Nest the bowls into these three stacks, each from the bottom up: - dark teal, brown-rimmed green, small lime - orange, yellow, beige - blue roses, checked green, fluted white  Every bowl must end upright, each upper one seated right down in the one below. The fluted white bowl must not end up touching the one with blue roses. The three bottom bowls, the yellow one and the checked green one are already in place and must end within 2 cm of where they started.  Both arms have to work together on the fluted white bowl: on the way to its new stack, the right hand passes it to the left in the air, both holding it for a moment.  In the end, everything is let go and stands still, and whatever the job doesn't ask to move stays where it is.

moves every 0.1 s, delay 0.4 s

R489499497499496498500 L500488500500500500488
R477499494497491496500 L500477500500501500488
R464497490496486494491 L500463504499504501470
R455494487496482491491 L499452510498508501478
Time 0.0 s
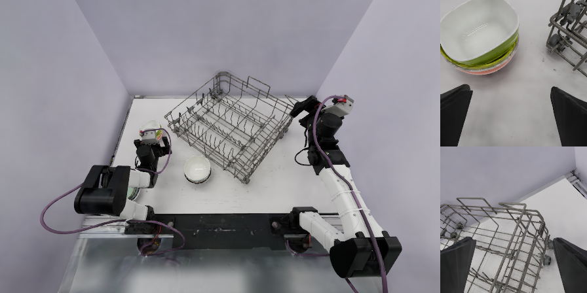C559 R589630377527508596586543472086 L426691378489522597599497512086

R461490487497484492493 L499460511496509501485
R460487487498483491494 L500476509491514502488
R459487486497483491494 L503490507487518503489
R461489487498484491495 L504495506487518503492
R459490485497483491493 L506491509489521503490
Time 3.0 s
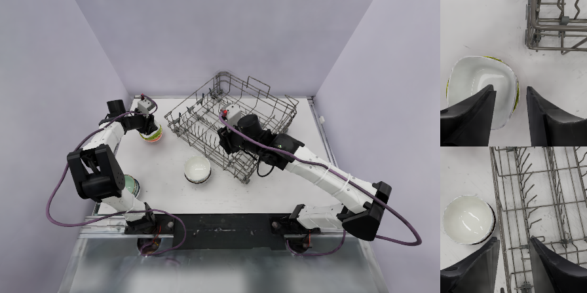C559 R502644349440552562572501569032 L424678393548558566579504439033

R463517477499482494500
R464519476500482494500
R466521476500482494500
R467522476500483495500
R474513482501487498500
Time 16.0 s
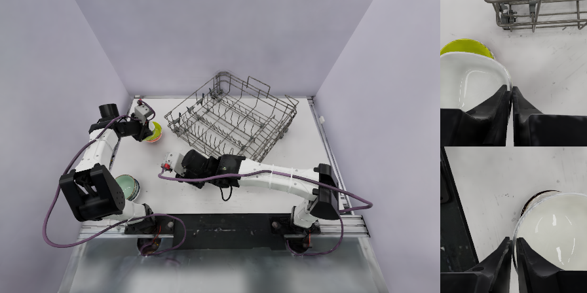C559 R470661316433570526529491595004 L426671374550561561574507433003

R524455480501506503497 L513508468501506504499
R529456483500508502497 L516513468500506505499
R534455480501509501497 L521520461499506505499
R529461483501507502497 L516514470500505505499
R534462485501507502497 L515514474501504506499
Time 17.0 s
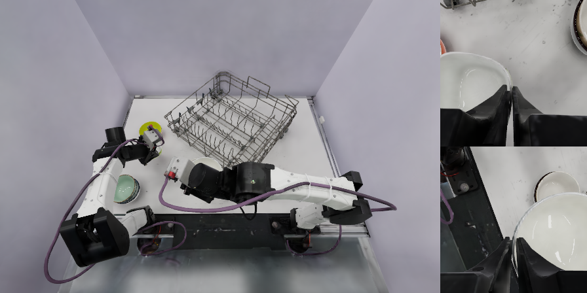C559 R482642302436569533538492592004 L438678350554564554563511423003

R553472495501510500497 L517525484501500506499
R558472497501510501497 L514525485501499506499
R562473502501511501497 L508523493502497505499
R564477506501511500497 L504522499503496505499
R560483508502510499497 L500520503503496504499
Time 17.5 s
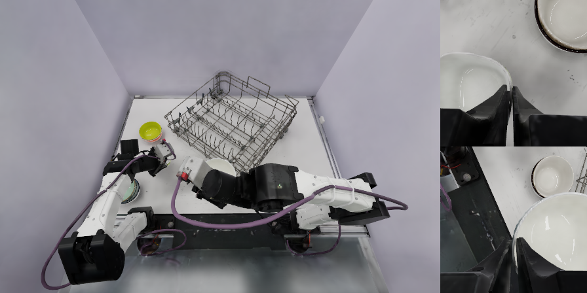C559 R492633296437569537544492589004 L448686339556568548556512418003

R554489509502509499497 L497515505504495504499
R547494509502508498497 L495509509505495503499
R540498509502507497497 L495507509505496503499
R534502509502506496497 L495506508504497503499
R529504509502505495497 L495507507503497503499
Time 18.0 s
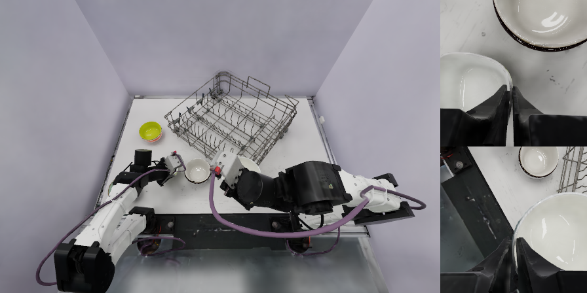C559 R508626296438567541552495586004 L452694334555570546554512417003

R526504509502504496497 L496508506503497503499
R525503509502504496497 L496509505502498502499
R524503509502504497497 L496508505502498502499
R523502508502504497497 L496507505503498502499
R523503507502503496497 L496507505503498502499
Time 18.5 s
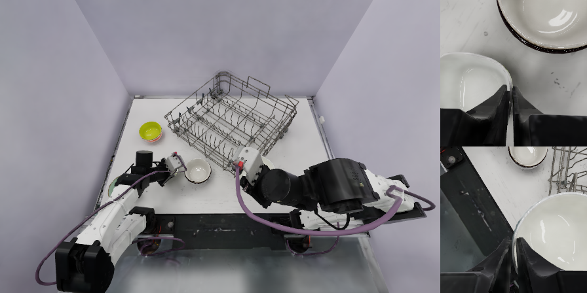C559 R518624297439567543555496583004 L452696336554569548556513418003

R520503507502503496497 L496506504503498502499
R517503506502503496497 L496504505503498502499
R515503505502502496497 L496503505503498502499
R513503505502502496497 L496503505503498502499
R513503505502502496497 L496503504502498502499
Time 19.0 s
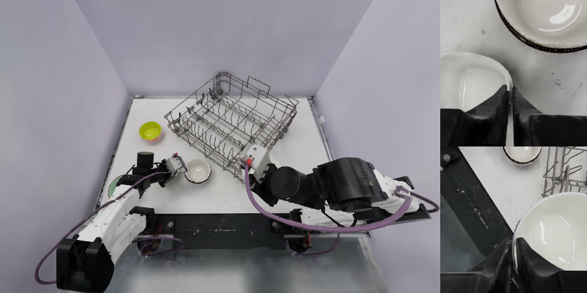C559 R522624298440566545557496582004 L452698335554570548556513418003

R513503505502502496497 L496503504502498502499
R512502504502502497497 L496502504502498502499
R509501504502502497497 L496502503502498502499
R505501503 L497501502
L498500501
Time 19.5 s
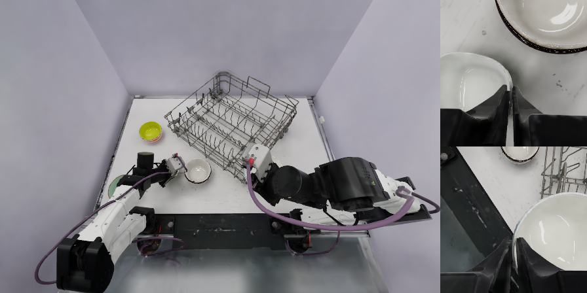C559 R523625299441567545557496582004 L452698336554569548556514418003

hold
R498499500
R497499499
R497499499
R497499499
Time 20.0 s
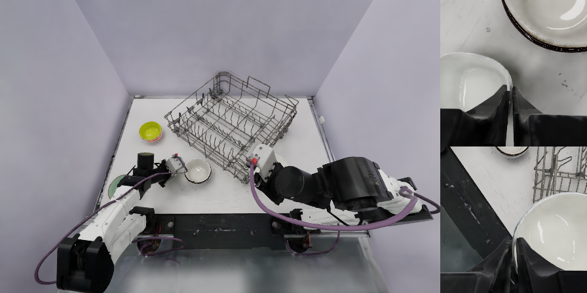C559 R526625300444568548559492580004 L450699337551570550557516419003

R498499499
R499498499
R500497500
R500497500
R500497500 L501500500499500500520
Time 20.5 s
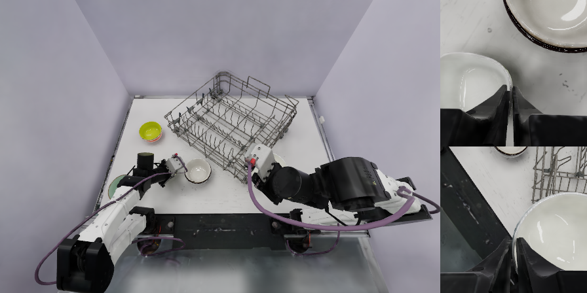C559 R526626300445568548559491580004 L450699337551569551557517420003

R500498499 L501500500499500500520
L501500500499500500517
hold
hold
hold
hold
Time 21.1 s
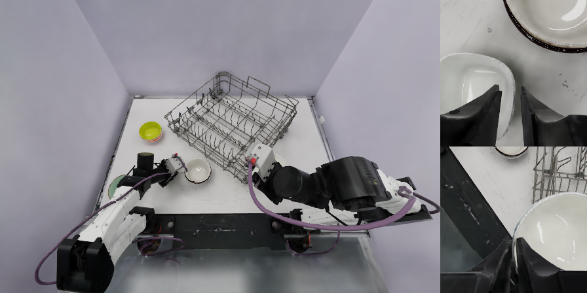C559 R526625300444568548559492580004 L450699337551569551557517420021

L502480502502500500500
L503461504504500500500
L509447508501498499500
L513445509496496499500
L519462510486493499509
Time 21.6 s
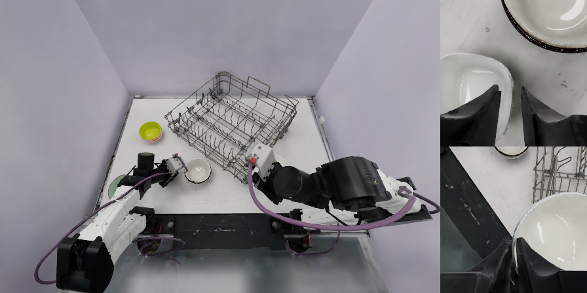C559 R526625300444568548559492580004 L451699336551570550557516419022

L522478511478490499509
L518492509477489500507
L516502509479488500500
L513506507483489500500
L513506508486490499500
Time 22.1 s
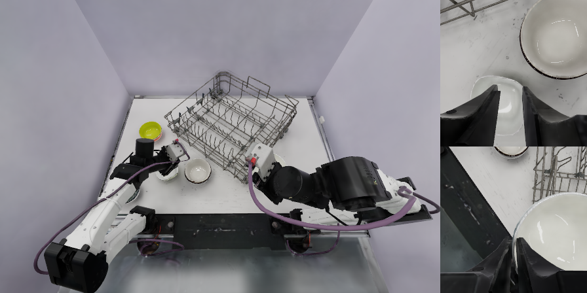C559 R526625300444568548559492580004 L457678343553567552558517420027

L511507509488491500500
L507504506492493500500
L505502504494495500500
L504503503496496500500
L504504503496497500500
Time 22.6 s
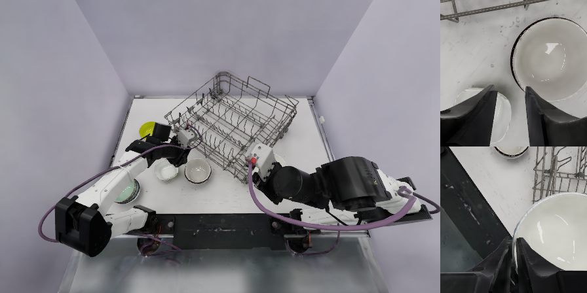C559 R526625300444568548559492580004 L465681348548579539567496425030

L505505503496497500500
L505503505496497500500
L505502507497497499500
L504500507
L502499505
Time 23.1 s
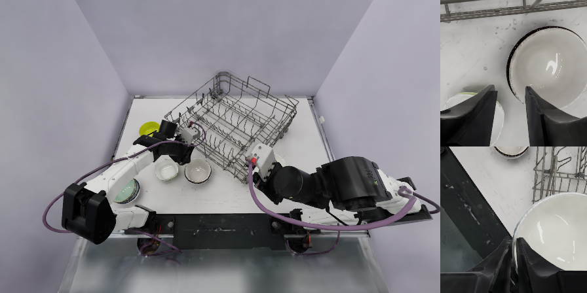C559 R526625300444568548559492580004 L468684349546582535570491429030

L502497504
L502496504
L502495504
L501496504
L501496504
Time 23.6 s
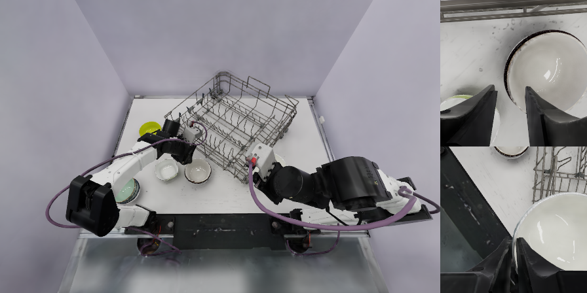C559 R526625300444568548559492580004 L469686350545583533572488431030

L501497503
L500498502
hold
hold
hold
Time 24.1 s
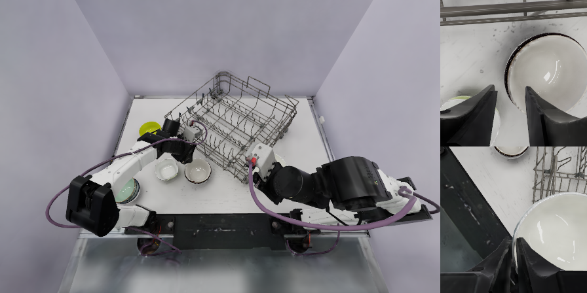C559 R526625300444568548559492580004 L469685351546582534572488431030

hold
L499506499503500504500
L499510498505500507500
L499515497505500507500
L496519495504500506500
L493519494503499505500
L494514496502499504500
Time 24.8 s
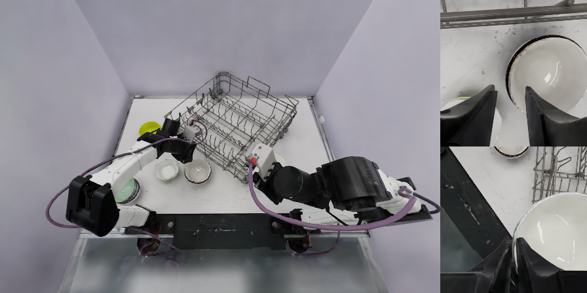C559 R526625300444568548559492580004 L469684352545582535572490431030

L497511496502499503500
L497511497
L496514495
L496515494
L496512494
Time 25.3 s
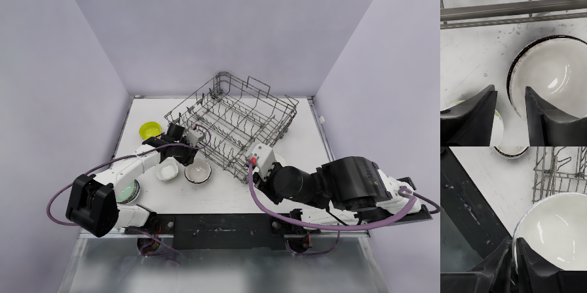C559 R526625300444568548559492580004 L470689352541583539572497430030

L497510494
L497509494
L496510493
L496510492
L496510492
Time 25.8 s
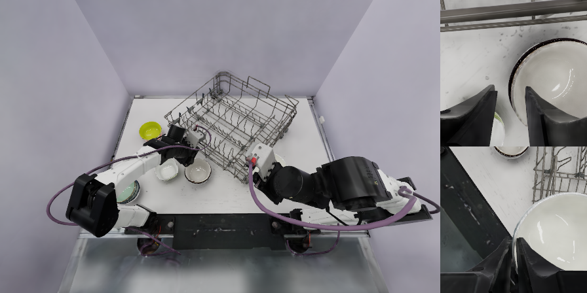C559 R526625300444568548559492580004 L470690352540582540572499430030

L496508493
L498503496
hold
hold
hold
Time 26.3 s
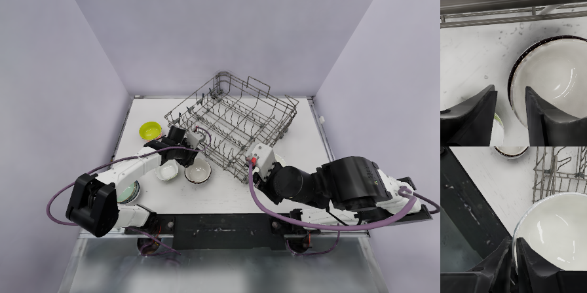C559 R526625300444568548559492580004 L469692351539583539572499430030

L500498500501500499495
L500497500501500499495
L500497500501500499488
L501497501500500500492
L501498501500500500494
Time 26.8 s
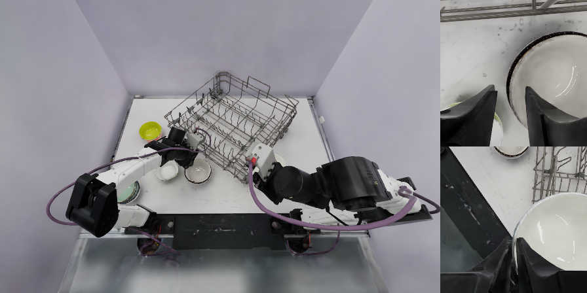C559 R526625300444568548559492580004 L469693350539584539572499431030

hold
hold
hold
L500499501500501500483
L500499501500501500483
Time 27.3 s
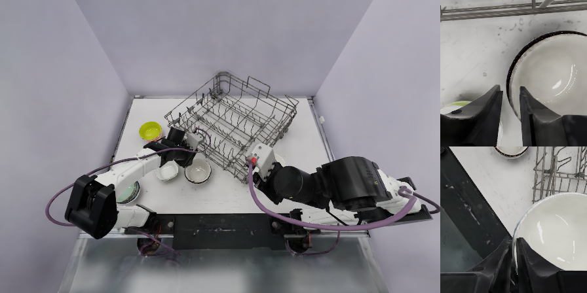C559 R526625300444568548559492580004 L469692350539583540572499431018

L500499501500501500491
hold
hold
hold
L502490504501500499497
L503482507503500499497
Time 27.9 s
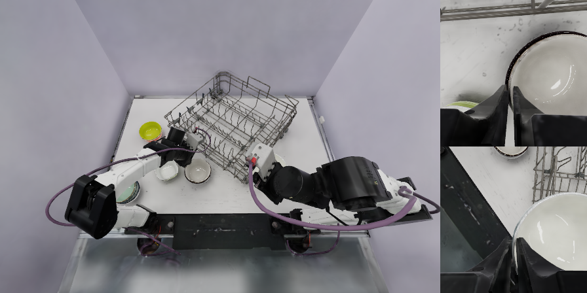C559 R526625300444568548559492580004 L469692350539583539572499431004

L503476507
L503473506
L501473502502500499498
L500473499500500499498
L499480497
L499485498
L500490498
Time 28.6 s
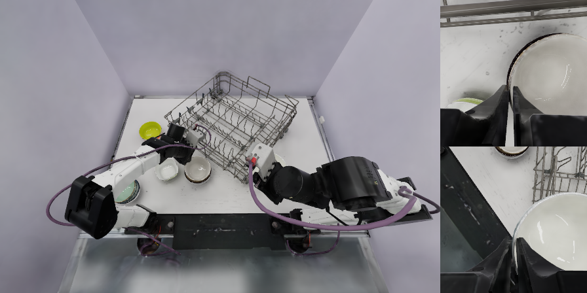C559 R526625300444568548559492580004 L469687351539583540572499431003

L501491500
L503490502503501498498
L503489503504500498498
L503489503504500498498
L502491503503500498498
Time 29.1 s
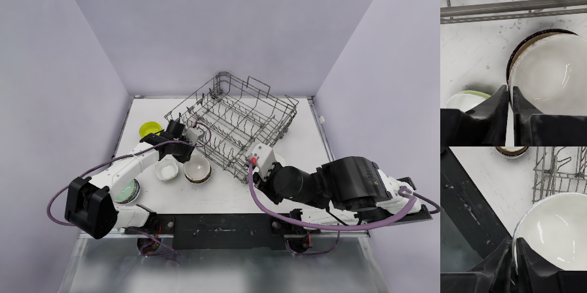C559 R526625300444568548559492580004 L469684350538585537572498431003

L502495502
L501499501
hold
hold
hold
